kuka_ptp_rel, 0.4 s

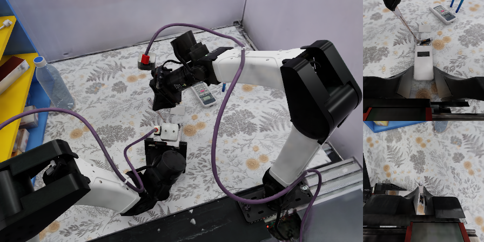R joints 22 93 61 -14 -40 -29, 331 -63 122, 23 79 -57, 94 -33 -7, 12. L joints -74 113 44 38 -45 -23, 227 -72 22, 85 -38 -36, -41 -91 0, 55. Camera -137 3 702, 55 -17 -82, -31 -95 0

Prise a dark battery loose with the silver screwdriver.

R: PTP_REL {A1 -0.08, A2 -0.02, A3 -0.16, A4 0.42, A5 -0.32, A6 -0.05}
R: GRIP(0.0)
L: GRIP(39.9)
